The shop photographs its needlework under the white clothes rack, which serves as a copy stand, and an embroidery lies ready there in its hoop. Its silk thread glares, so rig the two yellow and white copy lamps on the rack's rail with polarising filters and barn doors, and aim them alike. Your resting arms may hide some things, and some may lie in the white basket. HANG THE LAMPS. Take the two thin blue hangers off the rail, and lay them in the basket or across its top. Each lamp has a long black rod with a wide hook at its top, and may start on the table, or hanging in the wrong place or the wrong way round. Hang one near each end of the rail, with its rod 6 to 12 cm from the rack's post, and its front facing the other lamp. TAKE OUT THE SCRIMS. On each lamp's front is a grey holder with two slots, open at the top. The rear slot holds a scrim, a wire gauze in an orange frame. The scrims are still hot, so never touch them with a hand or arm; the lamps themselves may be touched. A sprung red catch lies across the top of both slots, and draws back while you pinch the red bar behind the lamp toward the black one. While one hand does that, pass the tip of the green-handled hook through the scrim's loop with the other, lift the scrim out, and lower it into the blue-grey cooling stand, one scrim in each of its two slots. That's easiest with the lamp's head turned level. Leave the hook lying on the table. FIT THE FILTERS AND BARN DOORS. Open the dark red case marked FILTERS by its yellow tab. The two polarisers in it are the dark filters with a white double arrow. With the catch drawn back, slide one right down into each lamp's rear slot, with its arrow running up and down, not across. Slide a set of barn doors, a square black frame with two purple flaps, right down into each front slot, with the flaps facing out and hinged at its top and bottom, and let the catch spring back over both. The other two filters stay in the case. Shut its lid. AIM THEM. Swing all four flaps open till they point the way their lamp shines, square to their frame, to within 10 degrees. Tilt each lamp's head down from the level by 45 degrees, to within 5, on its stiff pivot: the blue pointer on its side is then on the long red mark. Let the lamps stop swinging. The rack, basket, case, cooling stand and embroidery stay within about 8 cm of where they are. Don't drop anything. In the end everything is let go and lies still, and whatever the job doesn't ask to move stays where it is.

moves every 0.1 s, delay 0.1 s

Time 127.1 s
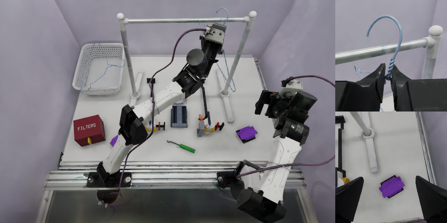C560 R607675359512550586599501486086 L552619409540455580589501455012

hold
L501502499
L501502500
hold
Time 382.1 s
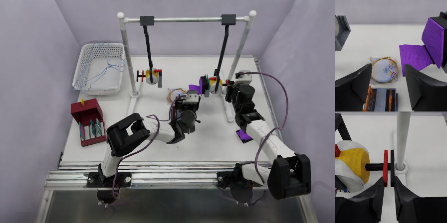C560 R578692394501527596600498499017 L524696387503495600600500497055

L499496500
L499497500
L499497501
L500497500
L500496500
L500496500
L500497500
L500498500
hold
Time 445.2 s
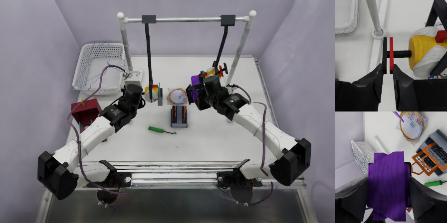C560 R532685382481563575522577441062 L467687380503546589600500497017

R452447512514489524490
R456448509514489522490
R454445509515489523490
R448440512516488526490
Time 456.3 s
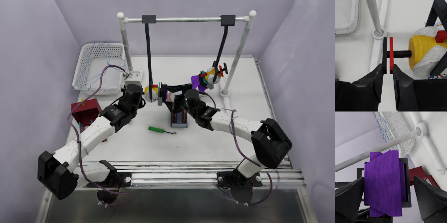C560 R504693383452538579500590457081 L467688380503546589600500496017

R518476470504500503500
R515479476507500497500
R514482482510501492500
R510484493514503485476
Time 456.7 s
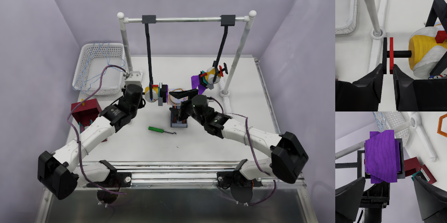C560 R508690372450540577506590457081 L468688380504546589600500496017

R506482502517505482476
R503482510519506480482 L497508508501500502490
R501478515520506479500 L495518516503500503490
R501474517521506479500 L496521523506500503490
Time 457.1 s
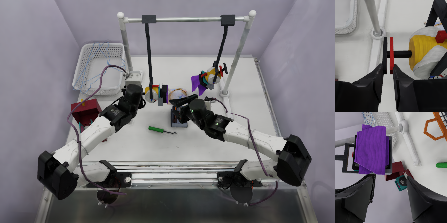C560 R509691368459544580527590465057 L468688381504545589600499496017

R502475517522506479500 L497522527508501503490
R502476516522506479500 L497520527508501504490
R502477516522507479500 L496520527508501504490
R500473517522507480500 L498513525509501503490
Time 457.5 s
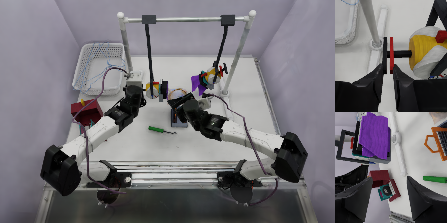C560 R509691369469542585550584477057 L468691389503535594600499497017

R499469517523507482500 L500505523510501502490
R499469517522507482500 L500503515507501502490
R500470517522507482500 L499502509505501502490
R499469517522507483500 L499501504503501502490
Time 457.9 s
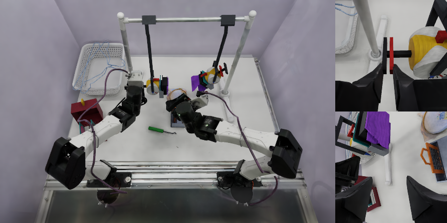C560 R509691370479537590570570488057 L468693394503529596600499497017

R499468516523507483500 L499501503502501502490
R500471515522507483500 L499500502
R500475514522507482500 L499501502
R500474513521507482500 L499500502
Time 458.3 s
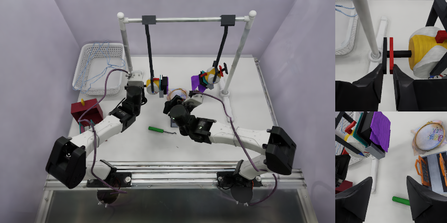C560 R509691371487529595586550497057 L468693394503528596600499497017

R500474513521507482500
R501475511521507483500
R501475511521507483500
R502478509521507483500
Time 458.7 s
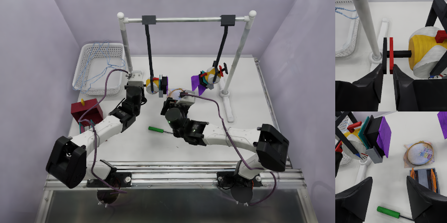C560 R507689373492517598596527503057 L468693395503526596600501497017

R504481508520507482500
R505482514518507485500
R507481519516506489500
R508481521514506494500
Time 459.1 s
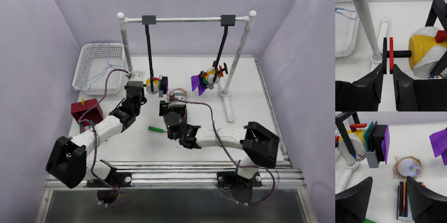C560 R506690375495505600600502505057 L468693395503526596600501497017

R509482519512505498500
R508485517509505503500
R505487514507503506500
R503489513505502508500
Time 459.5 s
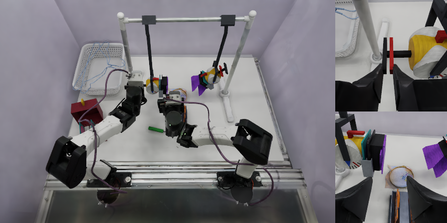C560 R507688379498500600600494502057 L468693395503526596600501497017

R501490514505502509500
R500490515505501510500
R498489514505501511500
R497485511505501511500
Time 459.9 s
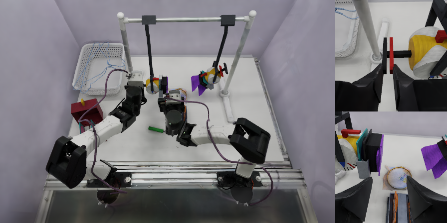C560 R508691381499500600600492501057 L468693395503526596600501497017

R497482508505501512500
R497480507506501512500
R498480507506501512500
R498480507506501512500
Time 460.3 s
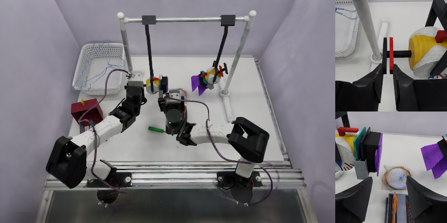C560 R508691382499500600600492501057 L468693395503526596600501497017

R497481506505500511500
R498484504504500510500
R499489502503500507500
R499494501502500505500
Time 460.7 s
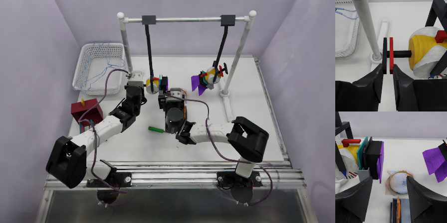C560 R507687383500496600600499500057 L468693395503526596600501497017

R499496500501500503500
hold
hold
hold
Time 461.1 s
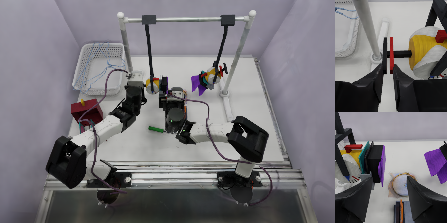C560 R507686383500495600600502500057 L468693395503526596600501497017

hold
R502501506501500499500
R504501512501501498500
R504503517
R502504520
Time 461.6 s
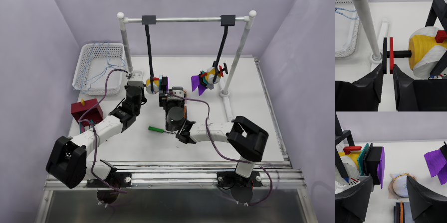C560 R508686386501495600600503499057 L468693395503526596600501497017

R499502513
R498501507
R498500501
hold
